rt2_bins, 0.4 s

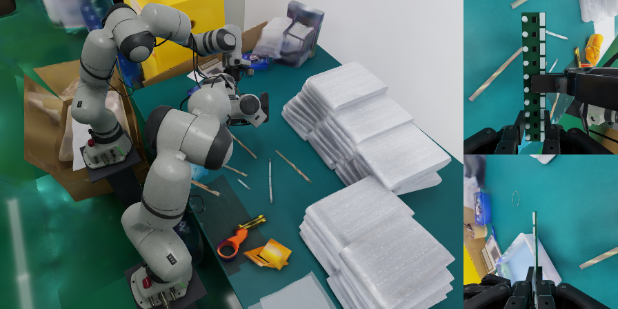R 568 99 197, 32 58 -75, -36 -65 -67, 7. L 534 136 197, -36 -65 -67, -32 -59 74, 27. Camera 28 -723 1190, 30 51 -81, 86 -51 0

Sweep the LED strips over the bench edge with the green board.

0 128 128 128 128 128 128 255 127 129 128 128 128 128 128
